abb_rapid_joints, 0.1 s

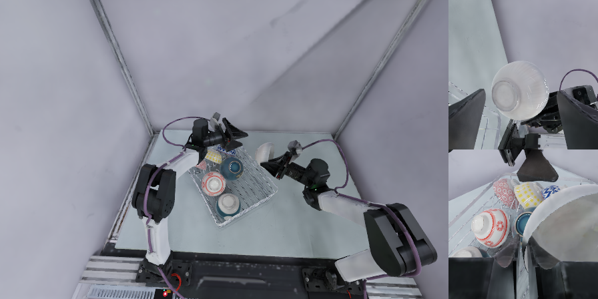R joints 18 90 41 53 -41 13, 368 -69 222, 52 85 5, 85 -50 -18, 6. L joints -15 115 83 21 47 -67, 472 24 254, 46 -88 -10, -21 -21 96, 78. Camera -83 70 830, 65 3 -76, 4 -100 -1
T_ROB_R: MoveAbsJ [17.9,90.5,40.7,53.3,-41.5,13.2], vmax, fine, tool0;
T_ROB_R: g_MoveTo 5.8;
T_ROB_L: MoveAbsJ [-15.3,114.8,83.5,21.5,46.6,-66.7], vmax, fine, tool0;
T_ROB_L: g_MoveTo 78.3;

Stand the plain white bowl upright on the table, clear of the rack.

T_ROB_R: MoveAbsJ [12.3,80.1,40.7,31.0,-39.6,9.7], vmax, fine, tool0;
T_ROB_R: g_MoveTo 0.0;
T_ROB_L: MoveAbsJ [-24.2,111.7,86.1,-0.4,23.8,-36.0], vmax, fine, tool0;
T_ROB_L: g_MoveTo 78.0;
